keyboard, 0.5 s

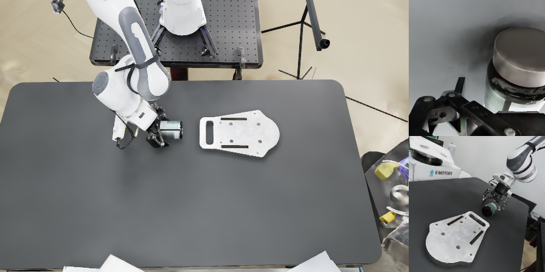R -126 1084 557, 47 89 -2, 1 1 100, 88. Camera 1109, 0 89 45, 100 0 0

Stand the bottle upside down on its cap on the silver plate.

> d4 r1 w1 j20 x1
